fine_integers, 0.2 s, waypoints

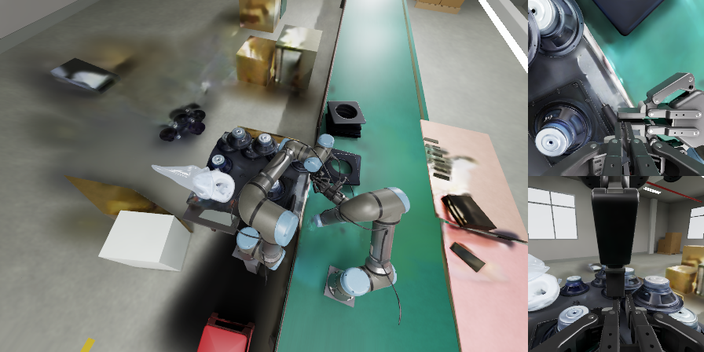R 476 52 248, 44 90 -1, 90 -44 0, 11. L 471 61 275, 0 0 -100, -44 -90 0, 7. Camera -263 91 1304, 51 19 -84, 37 -93 1
47625,5207,24817,-15453,-9598,-15367,1146,47081,6106,27498,-30613,7036,-21,739

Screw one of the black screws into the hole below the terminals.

47531,5250,24910,-15308,-9571,-15349,2396,47069,6106,28680,-30612,7024,-47,0
